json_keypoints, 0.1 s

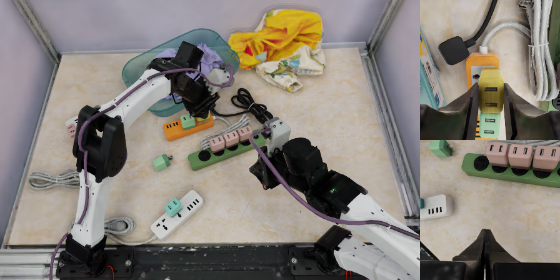R 200 -117 156, 62 59 -52, 55 -80 -26, 0. L 428 14 88, 19 -50 -84, -93 -36 1, 26. Camera -171 -41 951, 50 4 -87, 0 -100 -5
{"right": {"points": [126.0, -188.6, 218.2, 194.7, -109.4, 158.9, 205.7, -125.3, 153.7]}, "left": {"points": [405.5, 73.9, 188.8, 406.3, 5.3, 87.7, 449.5, 21.9, 87.4]}}

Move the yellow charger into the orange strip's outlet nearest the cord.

{"right": {"points": [126.1, -188.6, 218.3, 194.6, -109.5, 158.8, 205.6, -125.4, 153.6]}, "left": {"points": [406.7, 73.7, 183.9, 419.4, 9.8, 82.7, 438.1, 16.9, 82.5]}}
